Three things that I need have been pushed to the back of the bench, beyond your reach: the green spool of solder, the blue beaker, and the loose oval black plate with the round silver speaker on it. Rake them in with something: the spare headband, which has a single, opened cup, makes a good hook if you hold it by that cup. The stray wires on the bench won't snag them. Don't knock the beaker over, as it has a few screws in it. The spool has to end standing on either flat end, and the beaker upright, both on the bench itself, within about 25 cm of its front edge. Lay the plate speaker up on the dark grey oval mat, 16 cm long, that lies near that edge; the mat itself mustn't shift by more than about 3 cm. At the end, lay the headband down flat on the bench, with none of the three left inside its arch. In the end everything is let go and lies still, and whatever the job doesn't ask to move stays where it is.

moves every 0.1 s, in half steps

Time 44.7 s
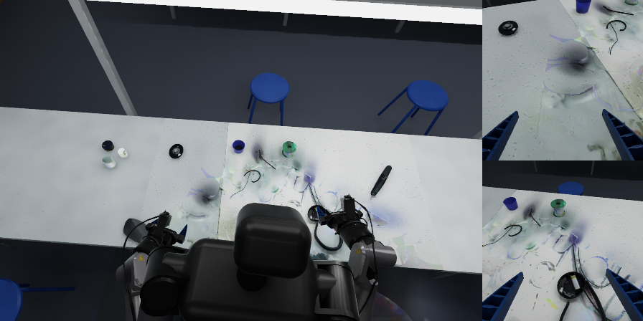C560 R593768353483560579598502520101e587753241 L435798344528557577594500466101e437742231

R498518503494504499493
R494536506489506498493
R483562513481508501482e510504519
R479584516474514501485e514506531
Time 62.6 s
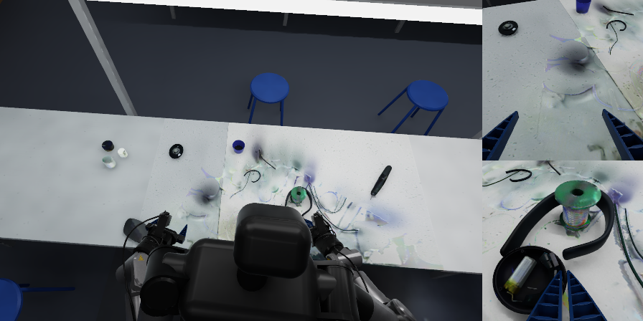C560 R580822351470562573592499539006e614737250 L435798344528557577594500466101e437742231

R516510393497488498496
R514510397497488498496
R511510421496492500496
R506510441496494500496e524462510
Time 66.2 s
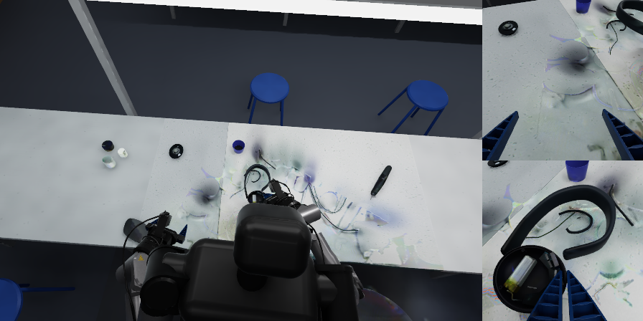C560 R531811383457568560585507553005e586758280 L435798344528557577594500466101e437742231

R427508571
R443522555501498503496
R469546530
R482554519
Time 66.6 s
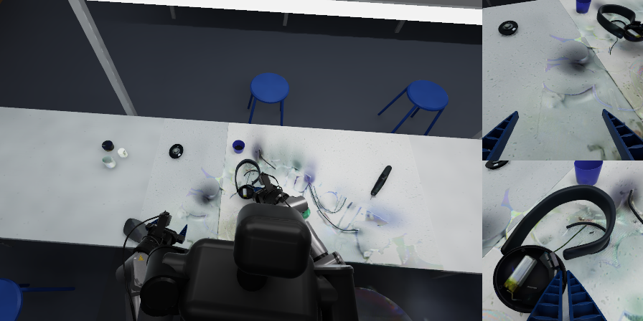C560 R522819391456568559584508554005e578758291 L435798344528557577594500466101e437742231

R494548506
R494528506
R493506508
R495500504e507496508
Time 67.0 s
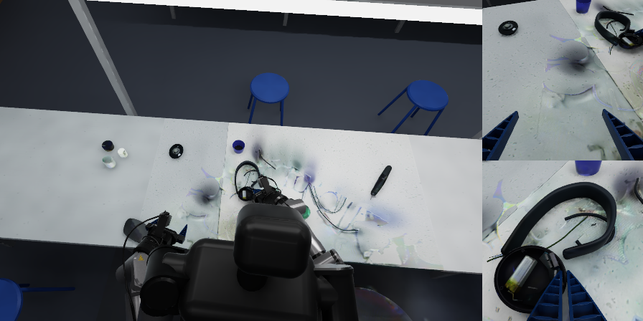C560 R521825392456567559584509554005e576757292 L435798344528557577594500466101e437742231

R496500502e508496507
R499500502
hold
hold
R499500502500500500522
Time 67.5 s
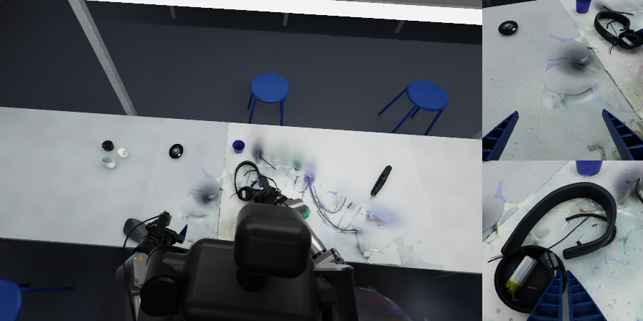C560 R521825392455567559584508554005e577757293 L435798344528557577594500466101e437742231

R499500502500500500522
R497496501502500501515
R497496501
R499496502
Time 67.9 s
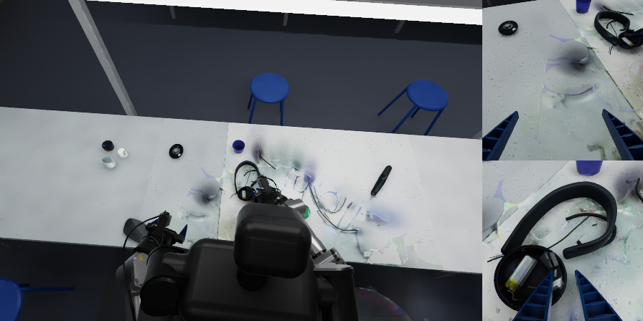C560 R521825392455567559584508554026e577757293 L435798344528557577594500466101e437742231

hold
hold
R499478502 L518504508500504500496
R500460500 L535508516500508500500
R510442499 L566512529500512500488e475510520
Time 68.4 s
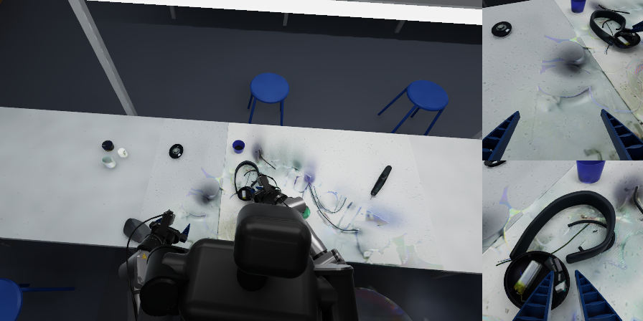C560 R521819392455567559584509554026e579757292 L439799346530558576593500463096e437744233

R518434492 L586516539500516500490e469516530
R544440479502500497514 L607518543500522500484
R566454466502500497514 L611522548500522500489
R591464455502502497523 L614522550500522500484e494542566
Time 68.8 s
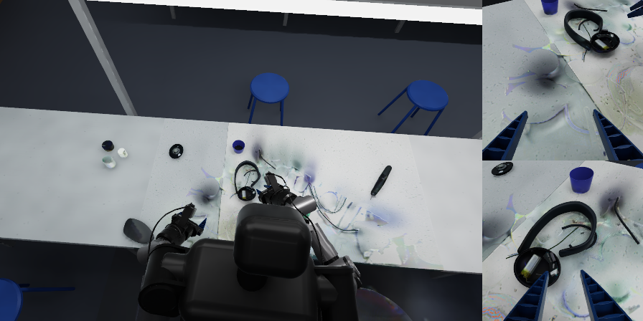C560 R528809388456567559584507555039e586756287 L457803354538559571588501452079e435750240

R600462447502502497517 L614520550500522500488e488538572
R605462443503502495524 L615520548502524501483
R604462445503502495516 L615520548500524500489
R604462445501502494523 L614520550498522499484e507534592
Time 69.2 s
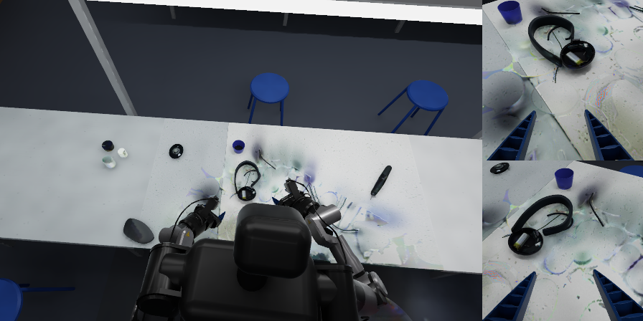C560 R550799376458567561584504554073e604749272 L483809365550560563578500438056e436759258

R604462445501502494516 L613518552500522500488e501526598
R594466450503502495519 L613520549502524501483
R584472454503502495512 L613520549500524500489
R559480467500500496511 L601518545500520500487
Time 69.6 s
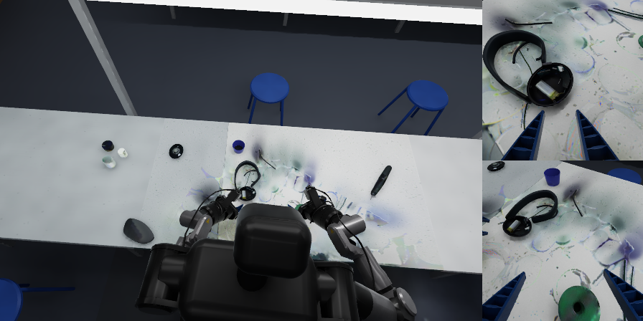C560 R568792366460567563585501553097e615738261 L505814375559560554567500426036e440763277

R543488478499500497506 L590514541502518501491e510500591
R519492490e503492483 L565510528502512501492e495494573
R509500496e496504491 L540506519502510501500
L521504508
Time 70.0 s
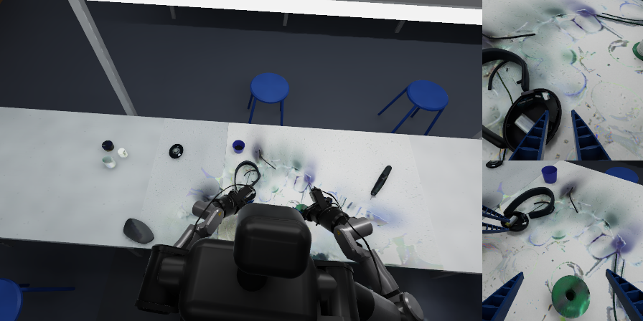C560 R571791365461567563585500553101e617735258 L517816380563560549561500421027e441762289

L507500504
hold
hold
L508518507
L514538512
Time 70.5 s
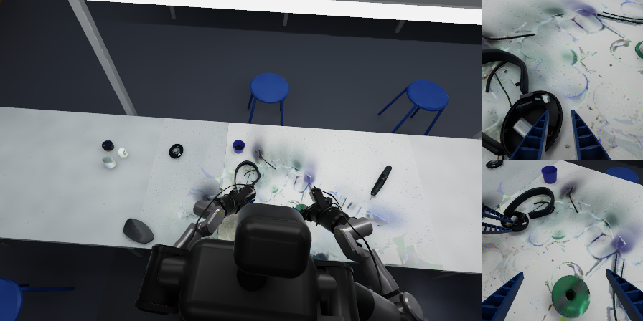C560 R571791365461567563585500553101e617735258 L518819381563560549561501421027e442762291

L511540509
L507532504e493494524
L502516501499498502473e488494516
L498506499499500502473
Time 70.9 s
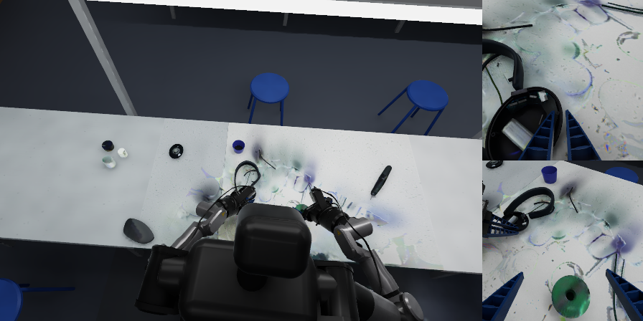C560 R571791365461567563585500553101e617735258 L519824382563560549562500421009e442762295

L503500499500502500487
L498502499500500500494
L498500499500500500494
L498500499500500500494
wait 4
L500482500
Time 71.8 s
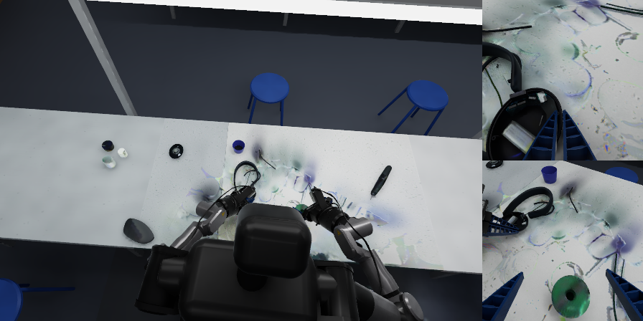C560 R571791365461567563585500553101e617735258 L519823382563560549561500421006e441761295

L500464500
L500430504
L499408506
L496408523502498501494e480490523
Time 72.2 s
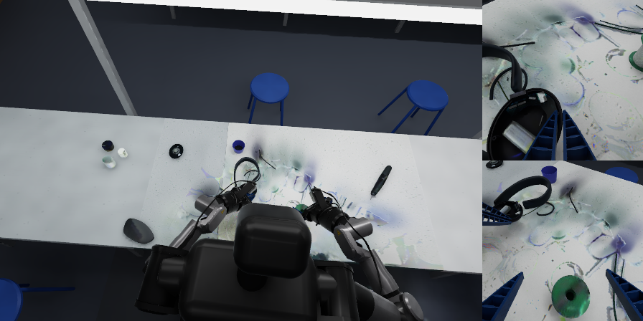C560 R571791365461567563585500553101e617735258 L519810382563561548562499421006e440761295

L492420537502496501494e481484540
L491442567501496503494
L492462590497492501494
L486480612496490502494
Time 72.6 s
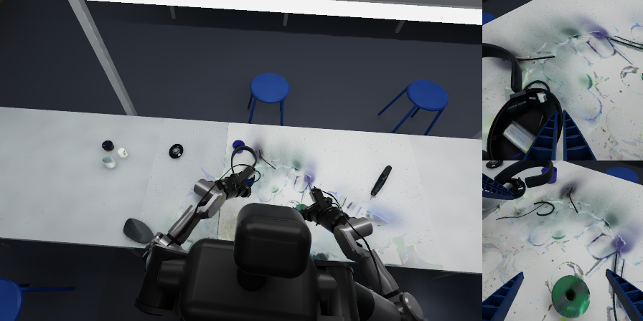C560 R571791365461567563585500553101e617735258 L517801393560563549565499424006e439758305

L486488619495490501494
L489488611496490502494
L491486599496490502495
L498490568497494501495e521456559
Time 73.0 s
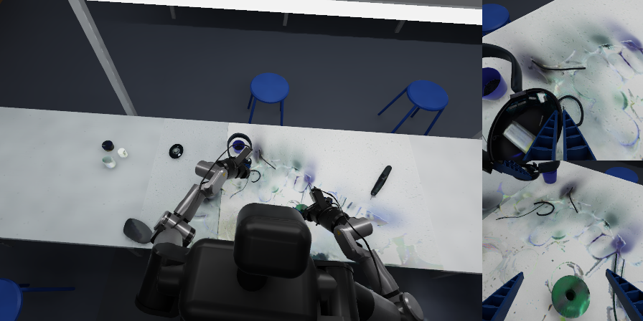C560 R571791365461567563585500553101e617735258 L514801416555567551570496429006e446749322

L500488548500496500495e511464541
L498496524
L501494510
L502496504
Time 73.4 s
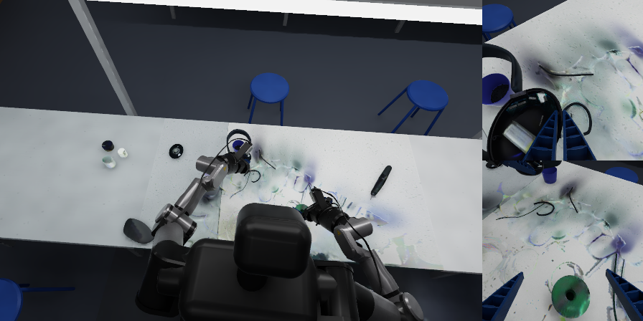C560 R571791365461567563585500553101e617735258 L513800420554567551571496430006e447745327

L501496503
L502496504
L503496502
L502496501
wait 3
L500520500498500499495
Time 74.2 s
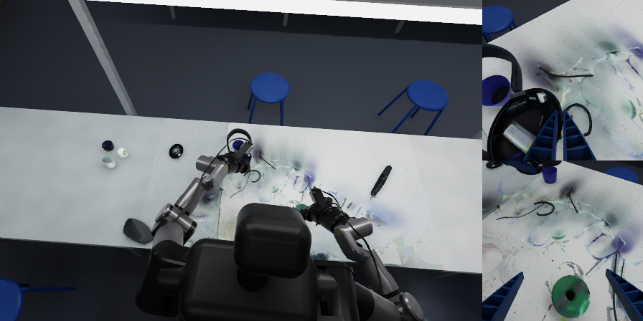C560 R571791365461567563585500553101e617735258 L513800420554567551571496430006e448745327

L500542500497500498495
L501562498496500495495
L501572498495498493495
L498560492496496495495
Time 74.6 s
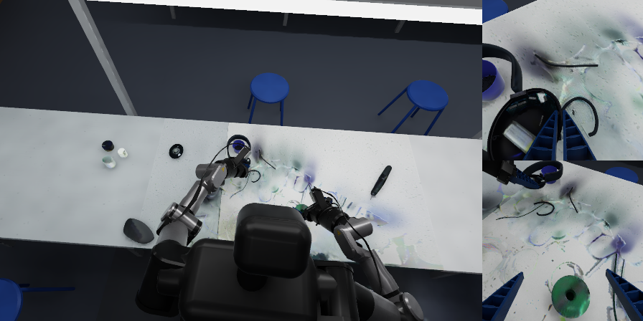C560 R571791365461567563585500553101e617735258 L513813420556566550571493430006e452745327

L500540488
L500524477504498500495
L494520462504496500495
L492520447506498501495e450536450
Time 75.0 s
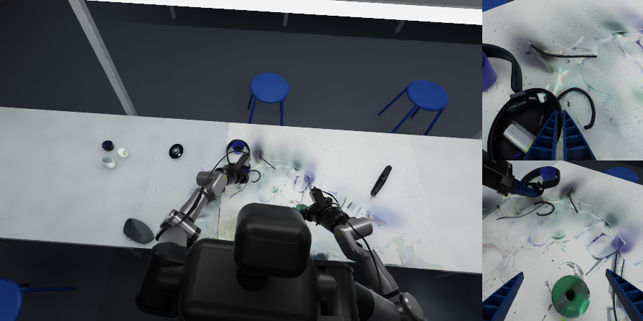C560 R571791365461567563585500553101e617735258 L513817415555565553573494432006e450750321

L488520440508498502495e447534444
L489522424507502504495
L489518415503502502495
L486512409502504501495
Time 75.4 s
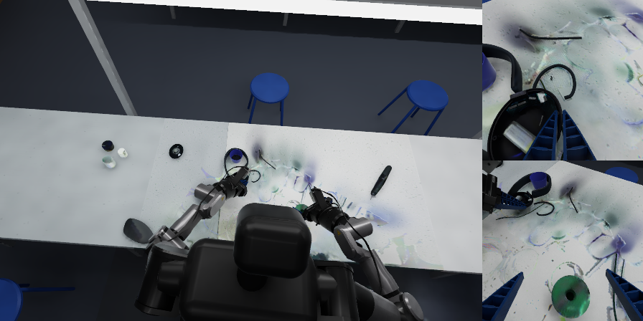C560 R571791365461567563585500553101e617735258 L511820400554563556572499431006e440756307

L485508403500508500495
L484506400500508500495
L484506400499508502495
L487506400497508501495
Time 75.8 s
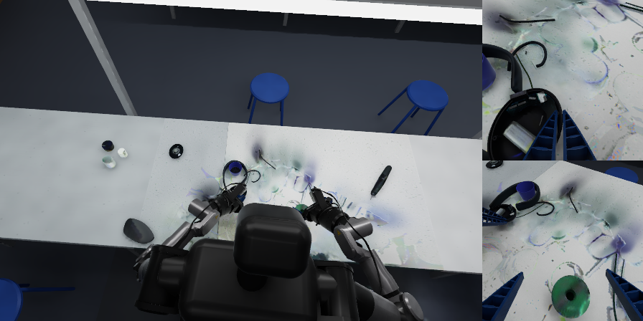C560 R571791365461567563585500553101e617735258 L508820383557563553569500427006e433759294

L487504400498508499495
L485504399498508499495
L485504399499510502495
L486504401499510502495
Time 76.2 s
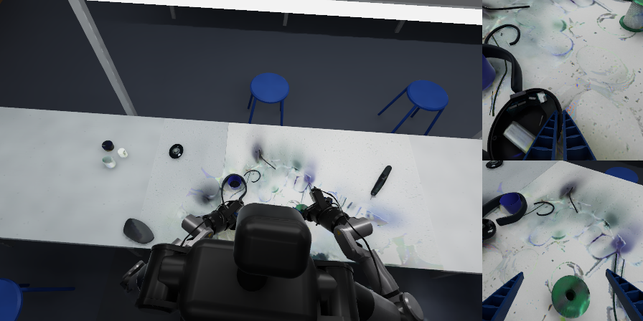C560 R572791365461567563585500553101e617735258 L505820360561563549563499422006e424757277

L487504400498508499495
L485504399498508499495
L485504399499508502495
L486502404499508502495e480470431
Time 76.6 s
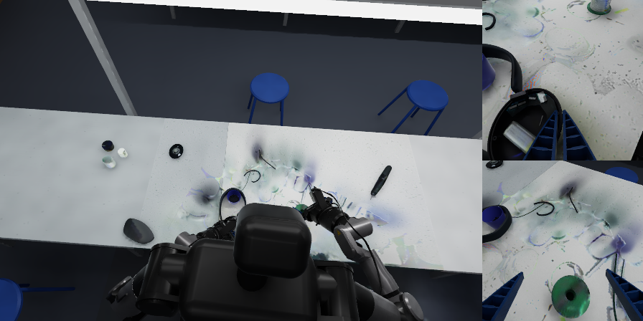C560 R572791365461567563585500553101e617735258 L503820341563563545558500419006e417752265

L490502406498508499495
L490502429
L493504448497504501495
L498500476
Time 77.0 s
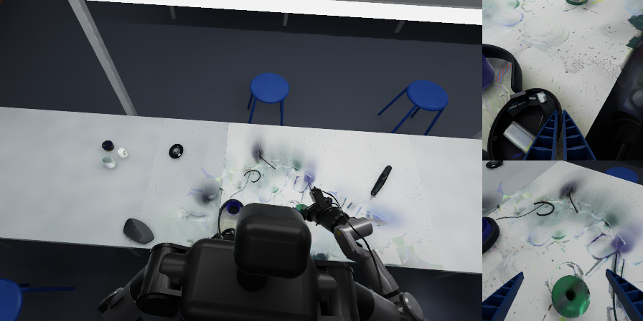C560 R572791365461567563585500553101e617735258 L501821328565563542555499417006e414748257

L499500490
hold
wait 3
L503496515
L505490531
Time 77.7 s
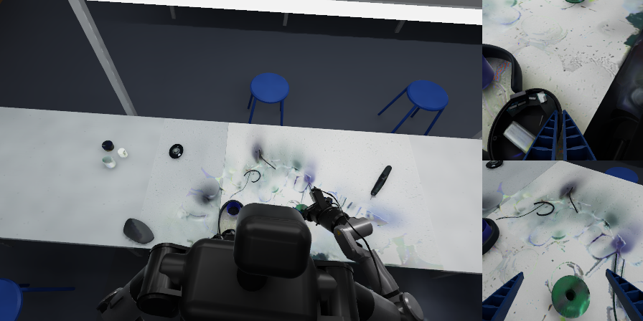C560 R572791365461567563585500553101e617735258 L501820329565564541555499416006e414747257

L506466529
L504448516
L498436511
L493430512
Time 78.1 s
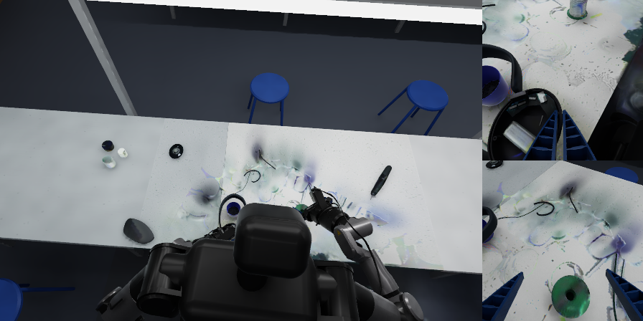C560 R572791365461567563585500553101e617735258 L502809332565564541555498416006e413747257

L479450532500494500495
L466472550500490500495e494500510
L451492576502486501495
L442500596502484501495
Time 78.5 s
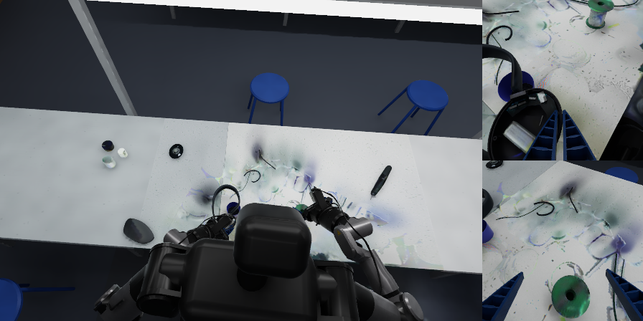C560 R572791365461567563585500553101e617735258 L496805341562564545560498420006e412747259

L433506604502482501495
L431506608502482501495
L431506608500482500495
L431504610502482501495
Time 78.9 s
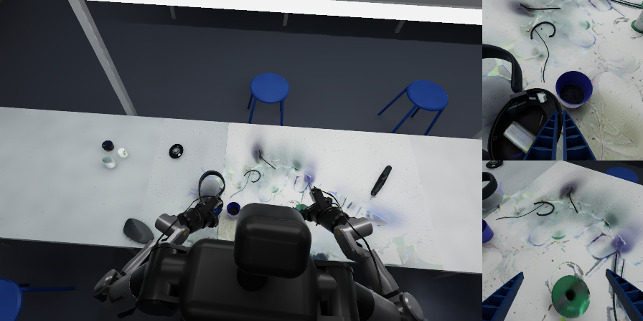C560 R572791365461567563585500553101e617735258 L482807361556564552569498428006e409747271

L431504610501482503495
L432504609500482500495
L431504610500482500495e512508560
L431504608501482503495e518508561
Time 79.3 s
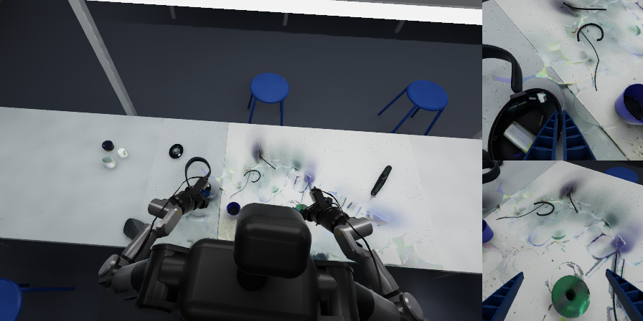C560 R572791365461567563585500553101e617735258 L467809383548565559578499437006e409748283

L435502608500482500495
L434502610502482501495
L433500611502482501495
L437502609501482498495
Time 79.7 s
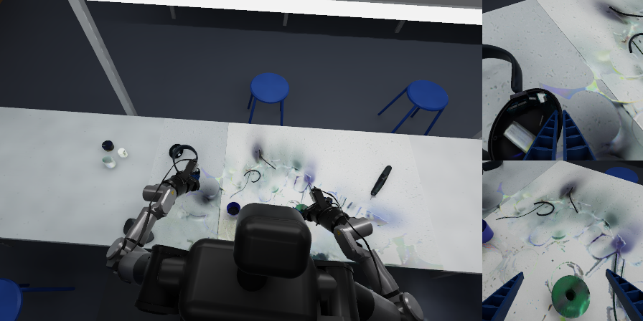C560 R572791365461567563585500553101e617735258 L453811404539566564585500448006e412747298

L443500599501482498495
L450498586500484500495
L466496563501490498495
L480494546501494498495
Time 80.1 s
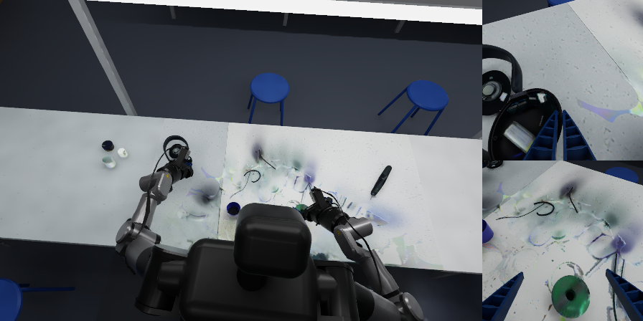C560 R572791365461567563585500553101e617735258 L441812422532566568590500457006e418744312

L491498523
L501496510
hold
L503498502
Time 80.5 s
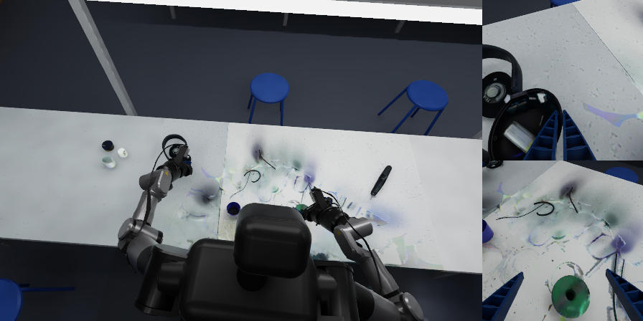C560 R572791365461567563585500553101e617735258 L440812423532566568591500458006e419743314

L503496502
L503496502
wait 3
L499520502
L497540505
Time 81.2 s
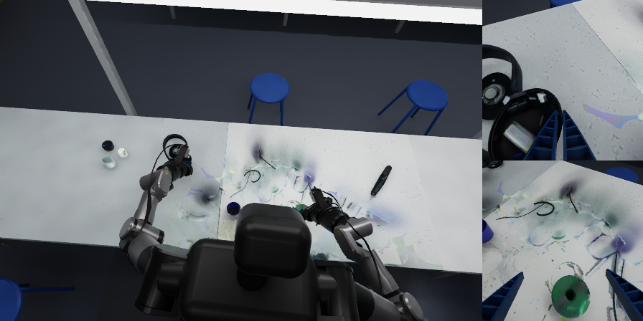C560 R572791365461567563585500553101e617735258 L441813424532565568590500457006e420744315

L496546502
L498538503502498501495
L499524490
L501514475
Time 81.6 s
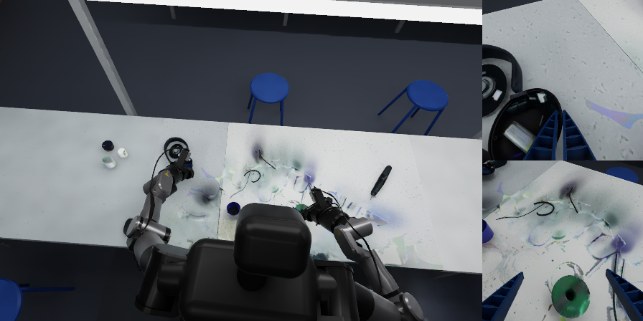C560 R572791365461567563585500553101e617735258 L441820424532565569591500458006e425745317

L496510456500502500495
L491510444
L491510432499504502495
L493508424
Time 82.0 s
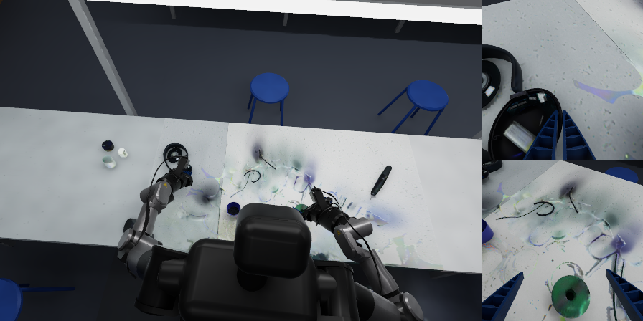C560 R572791365461567563585500553101e617735258 L441820413533564569590500456006e418748305

L492508419496504502495
L491510416496504502495
L494508415499504502495
L494506415500504500495
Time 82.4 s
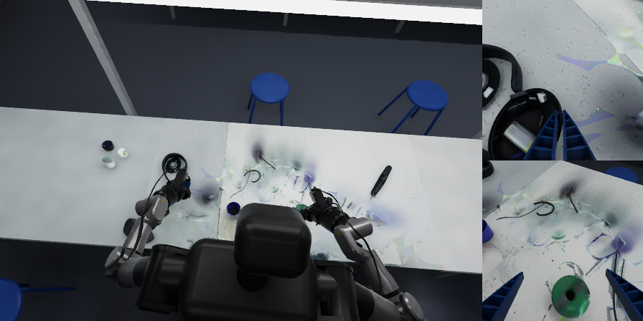C560 R572791365461567563585500553101e617735258 L441821397535565568589500454006e412749290

L491506416499504502495
L490504418
L493504417499504502495
L494506415
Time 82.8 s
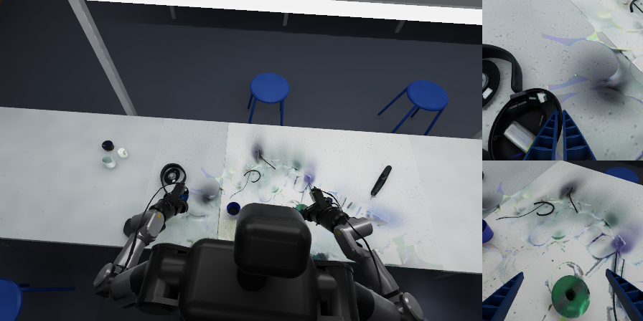C560 R572791365461567563585500553101e617735258 L440821380537565567587501451006e408747275

L493506417498504499495e496488428
L494506415e499484430
L492504433
L494504446499502502495
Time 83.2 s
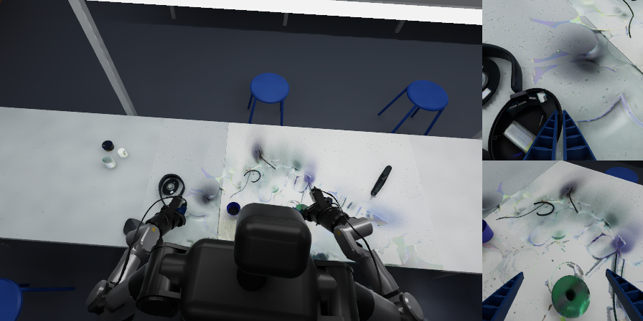C560 R572791365461567563585500553101e617735258 L439821366538565566586500449006e407744264

L495502472
L497502489
hold
L497502498
L497502498
L497502498
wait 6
L491494508
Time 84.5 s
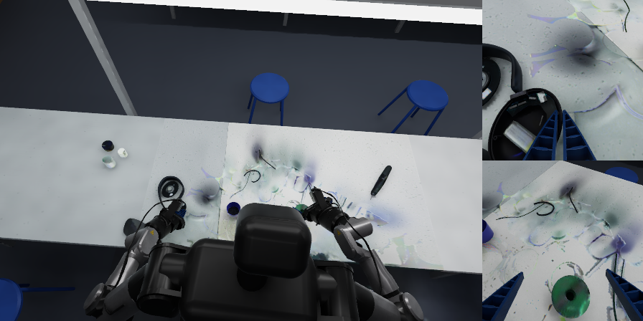C560 R572791365461567563585500553101e617735258 L439821364538565565586501449006e406742262

L482488519
L489466519
L503446511
L528454507501510498495
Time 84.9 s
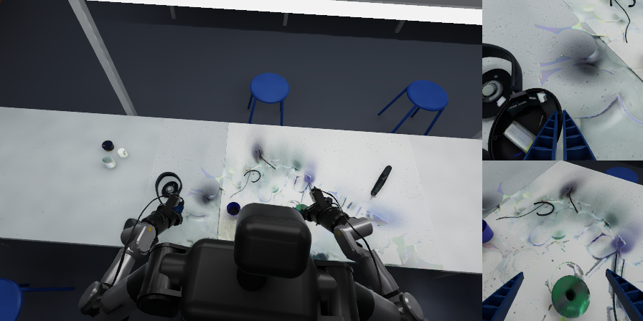C560 R572791365461567563585500553101e617735258 L438814367539565565585500448006e404740263

L547470507503514499495
L582486515505520496495
L607500516506528494495
L604510516506526494495
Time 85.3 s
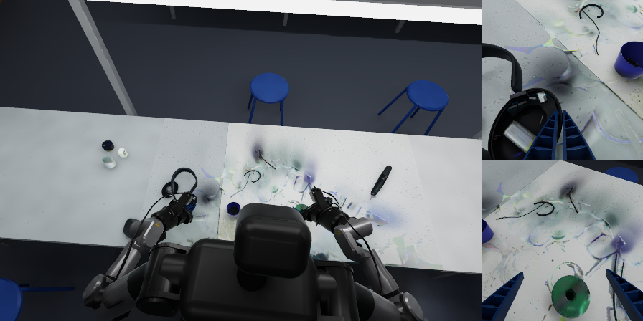C560 R572791365461567563585500553101e617735258 L454813369550562560576501435006e405743268

L590516515505522496495
L561536510502514497495
L535550507500508496495
L515544502
